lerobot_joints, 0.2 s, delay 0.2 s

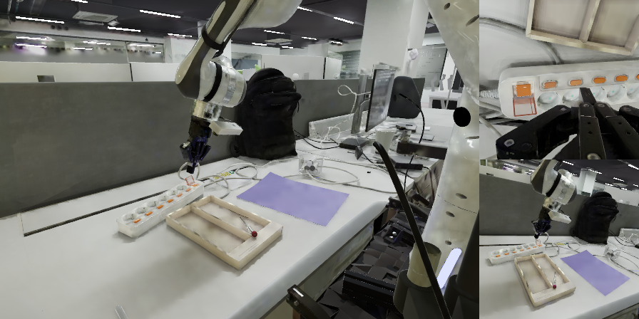R joints 6 31 2 -112 27 151 -34, 644 123 133, 12 25 -96, -32 93 20, 0. Camera -6 516 407, 70 -65 -31, -68 -73 0
{"j1.pos": 6.4, "j2.pos": 30.8, "j3.pos": 2.3, "j4.pos": -112.3, "j5.pos": 26.8, "j6.pos": 150.9, "j7.pos": -33.5, "grip.pos": 0}

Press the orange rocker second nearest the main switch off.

{"j1.pos": 7.2, "j2.pos": 36.1, "j3.pos": 2.7, "j4.pos": -106.7, "j5.pos": 27.4, "j6.pos": 151.8, "j7.pos": -32.1, "grip.pos": 0}
